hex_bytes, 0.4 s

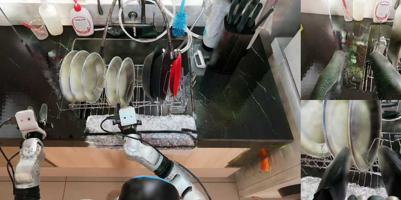R -85 737 382, -20 14 97, 98 5 19, 29. L -374 713 358, -24 19 95, 97 3 24, 30. Camera 864, 1 88 48, 100 -1 0

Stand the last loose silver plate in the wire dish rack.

8408746D887E7E57EE9B480080080080080080099D
